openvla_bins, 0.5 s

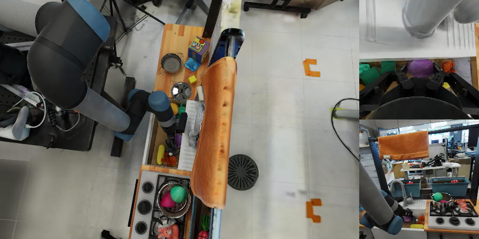R -18 98 989, 22 61 76, -19 79 -58, 75. Camera 922, 0 -21 -98

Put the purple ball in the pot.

128 128 128 128 128 128 69
